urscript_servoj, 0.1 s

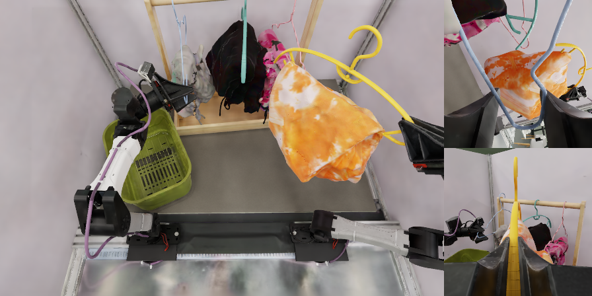R joints 68 23 91 -31 22 -15, 86 -322 591, 64 54 55, 67 -75 -3, 9. L joints -3 76 62 28 56 -84, 343 130 411, 51 -85 13, -31 -4 95, 51. Camera -175 11 973, 49 3 -87, 0 -100 -4
servoj([1.1905, 0.4021, 1.5932, -0.5465, 0.3835, -0.2621]) # right
rq_move(227) # right
servoj([-0.0558, 1.3241, 1.0837, 0.4899, 0.9696, -1.4726]) # left
rq_move(107) # left

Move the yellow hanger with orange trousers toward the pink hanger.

rq_move(255) # right
servoj([-0.0562, 1.3198, 1.0786, 0.4991, 0.9594, -1.4737]) # left
rq_move(224) # left
